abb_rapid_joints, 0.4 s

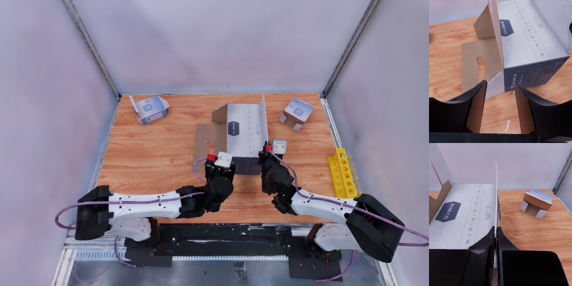R joints 52 76 28 55 53 -7, 322 -122 217, 100 -2 7, -2 -100 1, 2. L joints -73 72 43 6 -61 -17, 233 43 206, 97 -17 -19, -18 -98 -5, 45. Camera -146 34 953, 53 5 -85, 6 -100 -2
T_ROB_R: MoveAbsJ [52.1,75.9,28.3,55.0,53.0,-6.6], vmax, fine, tool0;
T_ROB_R: g_MoveTo 2.4;
T_ROB_L: MoveAbsJ [-72.6,71.6,42.6,6.4,-61.2,-16.5], vmax, fine, tool0;
T_ROB_L: g_MoveTo 44.7;

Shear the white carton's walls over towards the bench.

T_ROB_R: MoveAbsJ [53.3,77.9,29.7,56.7,54.7,-7.2], vmax, fine, tool0;
T_ROB_R: g_MoveTo 0.0;
T_ROB_L: MoveAbsJ [-72.7,71.2,43.5,5.5,-61.5,-17.2], vmax, fine, tool0;
T_ROB_L: g_MoveTo 43.9;
